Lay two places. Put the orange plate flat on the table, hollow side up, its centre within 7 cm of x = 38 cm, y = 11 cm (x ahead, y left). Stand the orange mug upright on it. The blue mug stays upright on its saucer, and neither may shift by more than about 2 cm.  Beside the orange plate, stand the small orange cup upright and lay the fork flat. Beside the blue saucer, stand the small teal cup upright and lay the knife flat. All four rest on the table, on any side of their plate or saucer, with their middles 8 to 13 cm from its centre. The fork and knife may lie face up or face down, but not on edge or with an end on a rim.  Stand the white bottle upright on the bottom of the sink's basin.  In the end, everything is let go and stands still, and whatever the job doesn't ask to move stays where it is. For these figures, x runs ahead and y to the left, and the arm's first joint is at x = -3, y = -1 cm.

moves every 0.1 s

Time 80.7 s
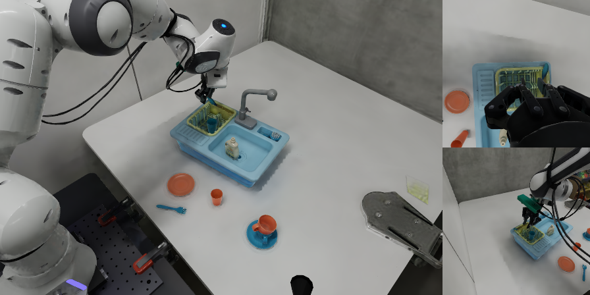C548 R484676472481594526560490580035e437554372

R510513533499503501500
R509513530
R509512527500502501500
R508513523
R507513519
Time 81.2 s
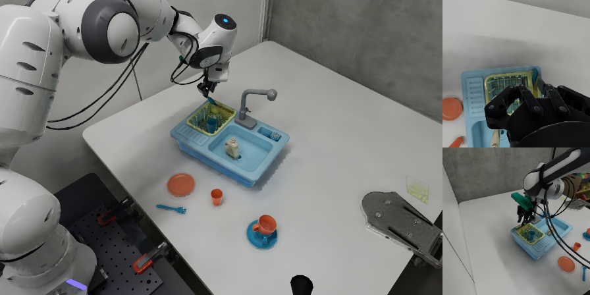C548 R486675481481594528563490577035e438560376

R506513517
R505513515499501500500
R505512515
R504512514
R503513511
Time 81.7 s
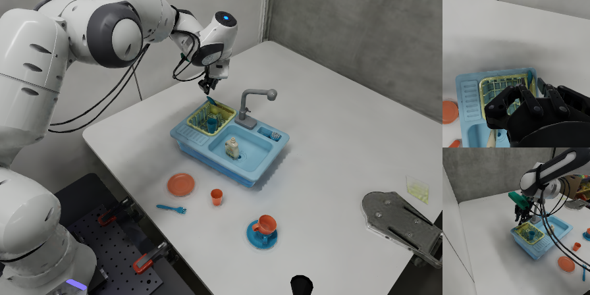C548 R487675485482594528564489576035e438563377

R503513508
R503513505
R503513504
R502513504
R502513503
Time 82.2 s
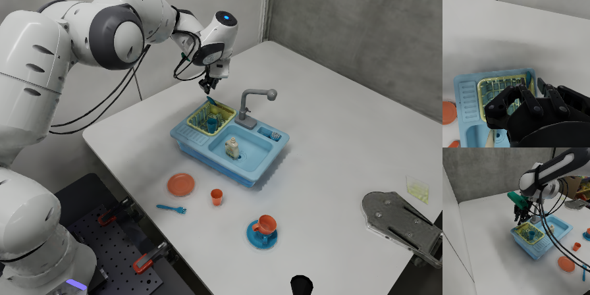C548 R487676487482594528564490576035e439565378

R502512503
R502508502
R501504502
hold
R500497500
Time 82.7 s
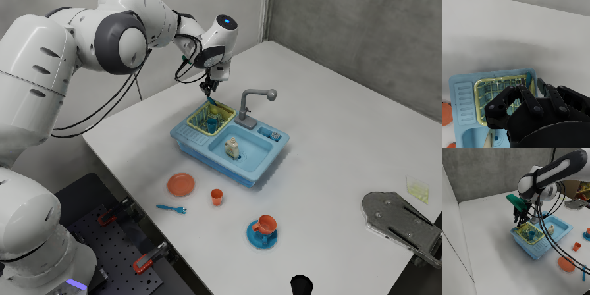C548 R488679488482595527564490577035e439568379

R500497499
R500498498
R499499498
R498499498
R498499499
R498499499
R498499499
R498499499
R498508502
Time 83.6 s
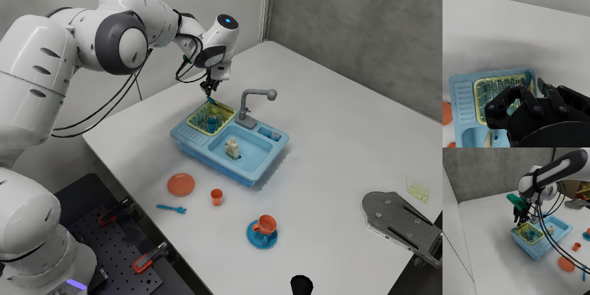C548 R488679488482595527564490577035e440569379

R498515504
R499521505
R501521506501499500500
R502520508
R504518510
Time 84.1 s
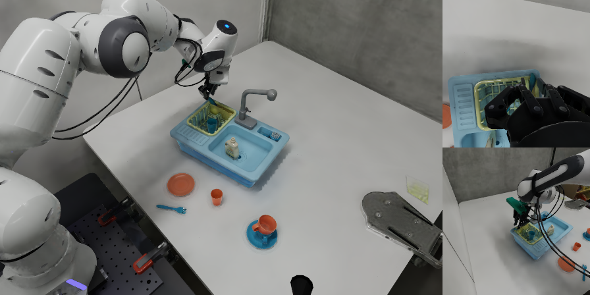C548 R486684487480595525563493577035e440571380

R505516511
R505515512
R505514512502500498500
R505514512502500498500
R505514512502500498500
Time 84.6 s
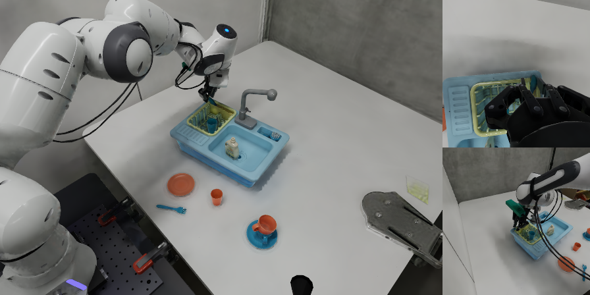C548 R486687488480595525563493577035e440574381

R505511510502500498500
R505509509502500498500
R505506509502500498500
R505505508502500498500
R505505508502500498500
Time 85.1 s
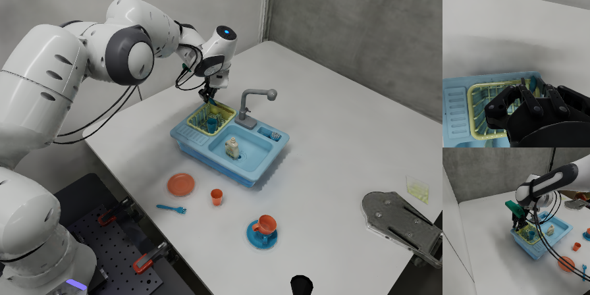C548 R486689489480595525563493577035e441576382

R504505507
R503504505
R502502503
hold
hold
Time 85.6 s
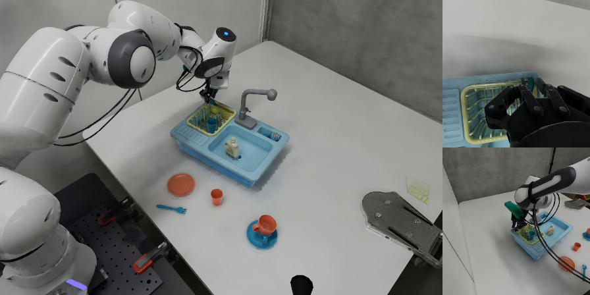C548 R487690491481594527563490577035e441578382

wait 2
R499500498
R499500498
R499500498
R499500498
R499500498
R499500498
R499500498500500500466
R499500498500500500466
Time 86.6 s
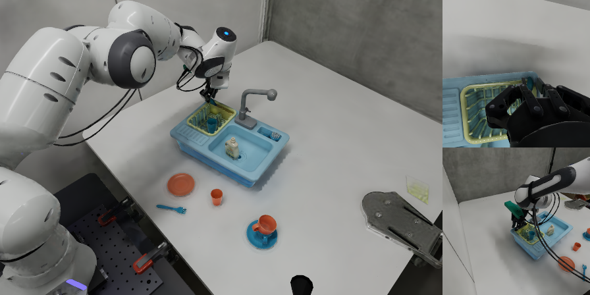C548 R487690491481594527563490577026e441578382

R499500498500500500469
R499499499500500500480
R499499499500500500486
R499499499500500500486
R499499499500500500486
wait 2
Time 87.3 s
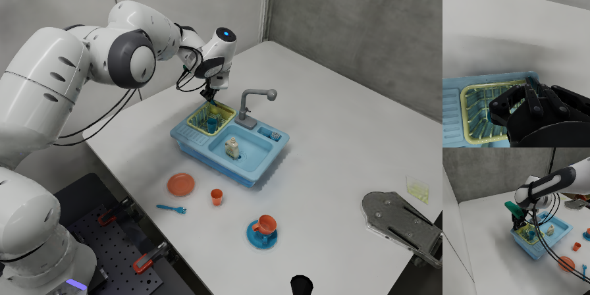C548 R487690491481594527563490577014e441578382

hold
hold
R499487500
R499475501
R498457502
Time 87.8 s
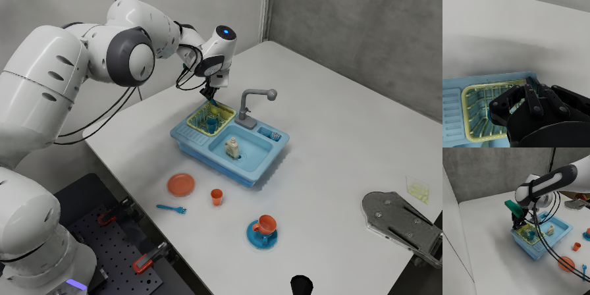C548 R487689491482594527563490577014e441577382

R496445501
R497441482496503499490
R500442463492506498490
R502460448490508497490
R502475441489509497490
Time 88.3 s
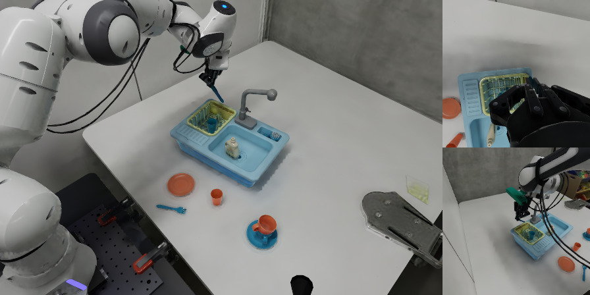C548 R488669487485595526564489576014e437562377

R501488439489509498490
R501495454492507498490
R502498456493507497490
R505499457494507496490
R507499453493508496490
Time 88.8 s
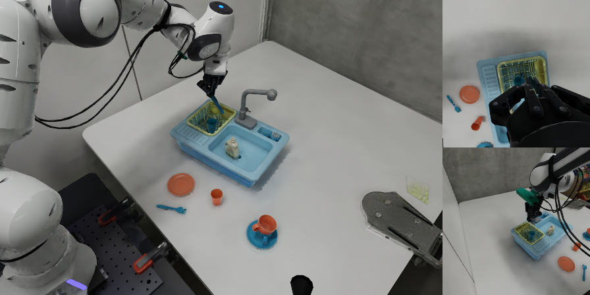C548 R489668467489598517569496572014e433550371

R506497463495507497490
R506497463495507497490
R507497461495507496490
R508499456495507495490
R507498466496506496490
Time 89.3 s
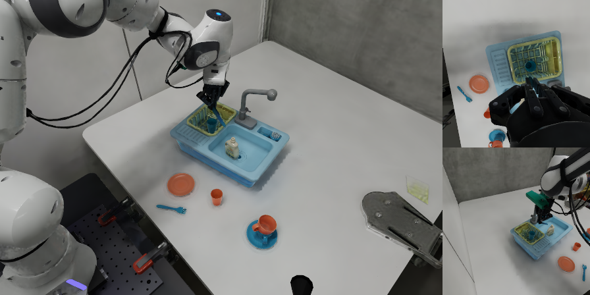C548 R491670452493599510573498569014e431544366

R507498465496507496490
R508498463496507496490
R510499458495508496490
R509497467496506496490
R509497467496507496490
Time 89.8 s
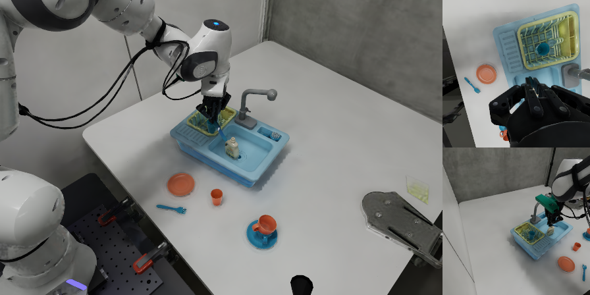C548 R493672437496600505576500565014e429539362

R510498465496507496490
R511499460496507496490
R510498469497506496490
R511498468497507496490
R511499466496507495490
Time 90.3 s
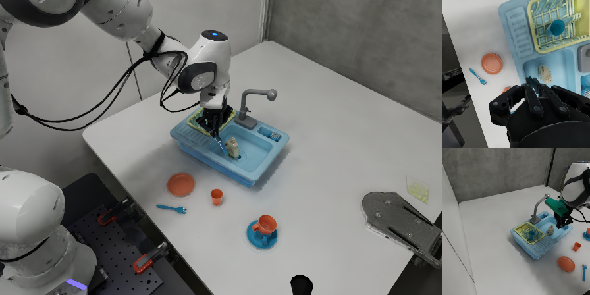C548 R495675422499600499579502561014e428536359

R512500461495507495490
R511499471497506496490
R512499470497507496490
R513500468497507495490
R514502463496508495490
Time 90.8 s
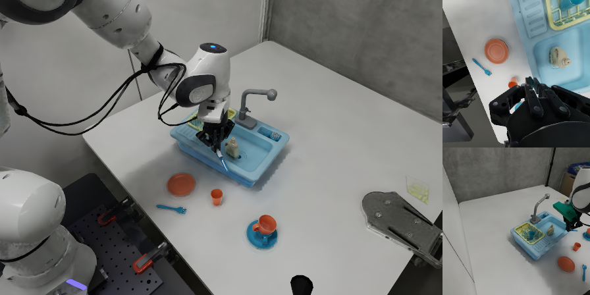C548 R496678407501600493582503557014e428535357

R513500472497506495490
R513501472497506495490
R514503470497507495490
R515505465496508495490
R515502473497506495490
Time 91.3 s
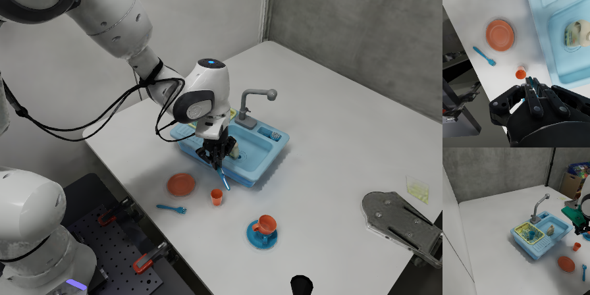C548 R498683393503599487585504553014e428534356

R516505473497506495490
R517508472496507494490
R518512467495507494490
R519510475496506494490
R520515475496506494490
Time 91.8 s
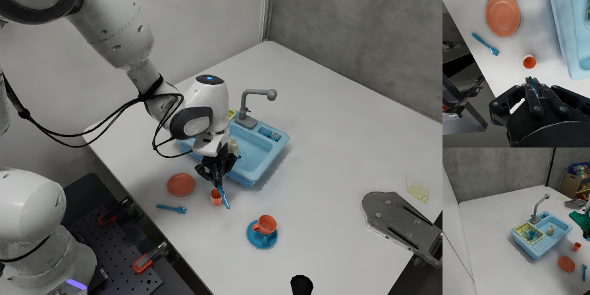C548 R498687380505598482587504548014e429535357

R521519475495506493490
R522524470495507493490
R523519477496506494490
R524523478496506494490
R524527479496507494490
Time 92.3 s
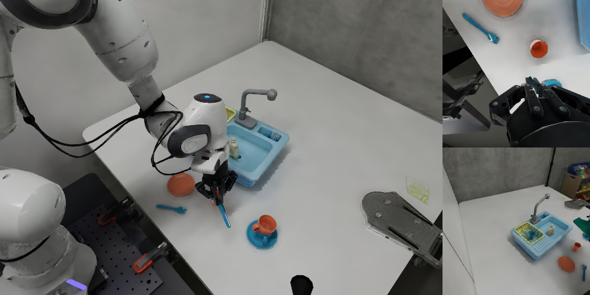C548 R499695369508597476589504545014e431539361

R523533478496507494490
R521528485497507495490
R521528486497506495490
R521527489498506495490
R522526491498506495490
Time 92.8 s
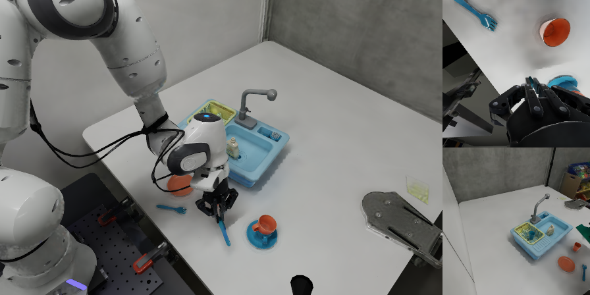C548 R500705359509595470591504541014e435547367

R523524493499506495490
R523521495499506495490
R523515500500505495490
R522514504500504496490
R521513507501504496490
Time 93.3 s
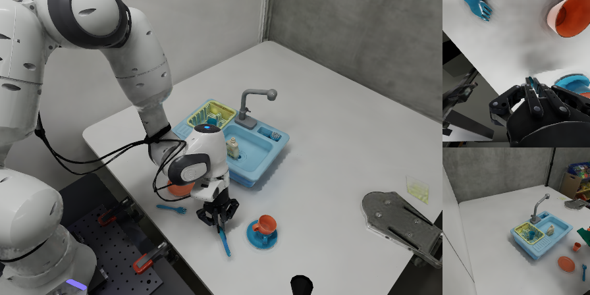C548 R501711354510594467592504539014e438553371

R520513508501504496490
R520513507501504496490
R521513506501504496490
R521514506501504496490
R521512506501503497490
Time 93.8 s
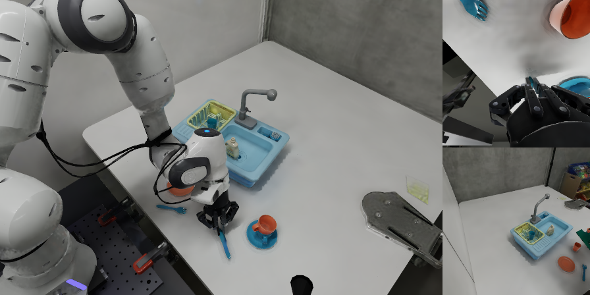C548 R501714354510594467592503538014e439555372

R520509507501503497490
R520506508502503497490
R520504508502503497490
R519504508502503497490
R519503508502503497490
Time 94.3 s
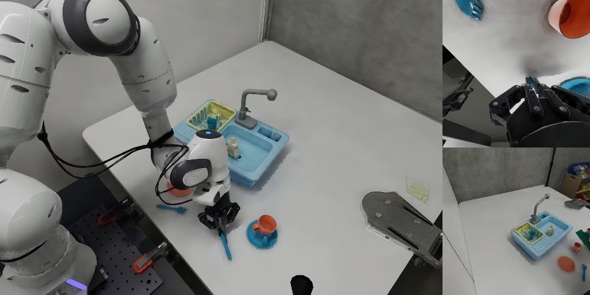C548 R503715354510594467593503537014e440557373

R517503507501503497490
R511503505
R506503502
R501502500
hold
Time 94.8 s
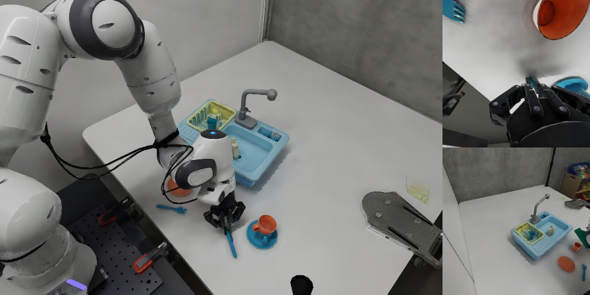C548 R507717356512594468594500535014e442559373

R498498500
R498498500
R498497500
R498497500
R498497500
R498497500
R498497500
R499497499
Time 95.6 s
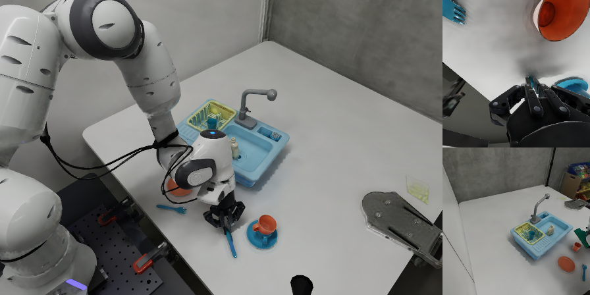C548 R507717356512594468594500535014e441559374

R499497499
R499498498
R499498499
R498498499
R499498500
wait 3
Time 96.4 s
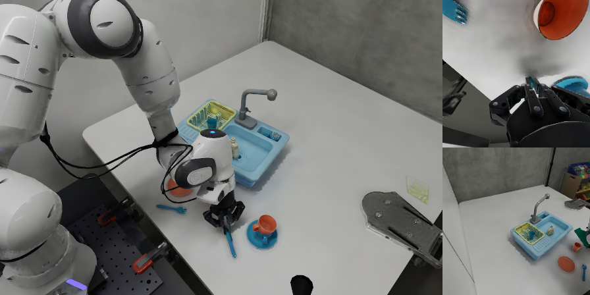C548 R506716356512594468594500535014e441559373

hold
hold
R500501500500499500514
R500501500500499500513
R500501500500499500513
hold
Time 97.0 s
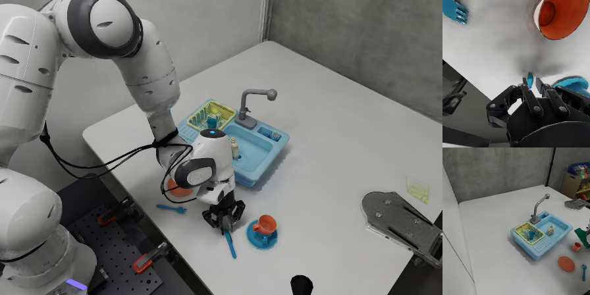C548 R506716356512594468594500535027e441559373

hold
hold
hold
hold
hold
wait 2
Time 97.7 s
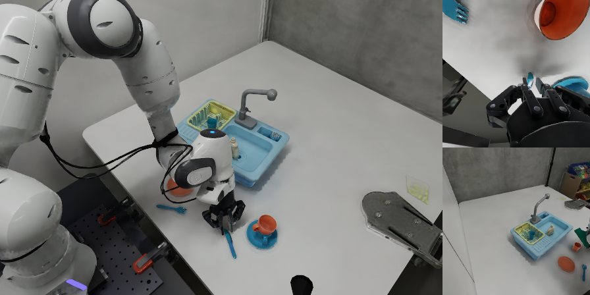C548 R506716356512594468594500535027e441559373

R502489500501495502500
R503478500503490504500
R504475500504485507500
R504475500506481510500
R504478499507480511500
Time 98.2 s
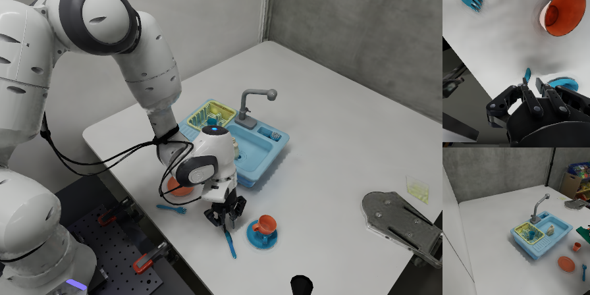C548 R508711356511595471586505550027e443553368

R503483499508479512500
R503485500508479512500
R504486502507478512500
R506485502507478512500
R508484502506478513500
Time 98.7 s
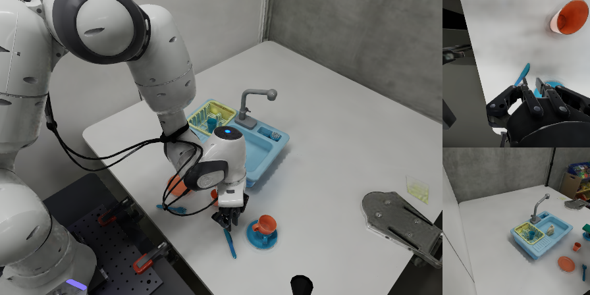C548 R510707356504598481567511573027e452546355

R515482502506478513540
R522479502506478513540
R534475502506478512540
R543471502506478512540
R547473501505478512530
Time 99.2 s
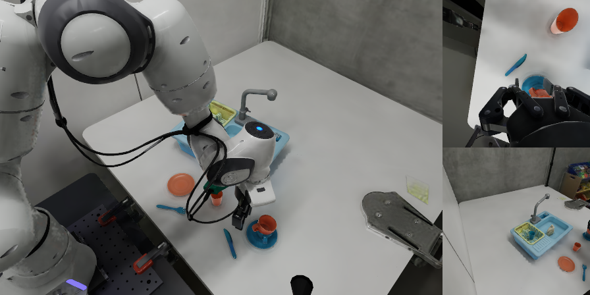C548 R520698356494599489542513590065e457542342

R544478501505480511521
R534487501503484509511
R528495502503485509500
R524502503502486509500
R522506503502487508500
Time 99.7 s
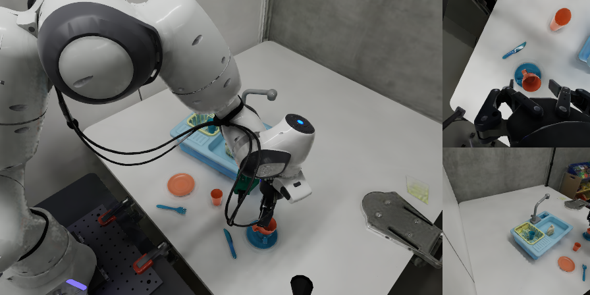C548 R532691357486599492520510597081e462542335

R518509501501490506500
R516510500501491506500
R514510500500492506500
R514509500500493506500
R514509500500493505500
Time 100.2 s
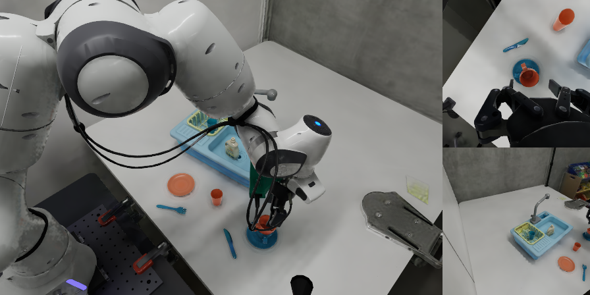C548 R536691357481598493508509599081e465546334

R514509500500493505500
R513509500500494505500
R511509500500495505500
R508509500500497504500
R505509500499499503500
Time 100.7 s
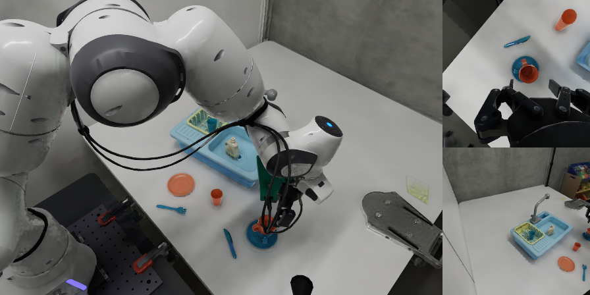C548 R540691357479597493501507600081e468548334

R503509500
R502508500
R502507500
R502507499
R502505499
